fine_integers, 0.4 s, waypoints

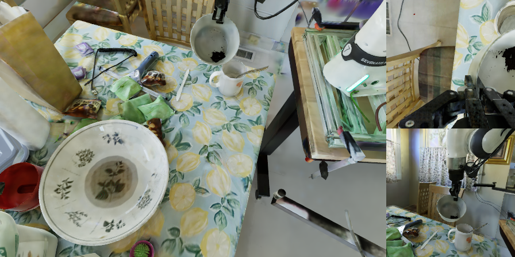R 451 -34 219, -6 -28 -96, 17 94 -29, 6. Camera 498 535 621, 2 -45 -89, -100 -7 1
45126,-3435,21910,-2809,-30625,4489,611

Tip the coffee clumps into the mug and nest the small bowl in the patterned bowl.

42211,-8829,22303,-2619,-30758,5528,0
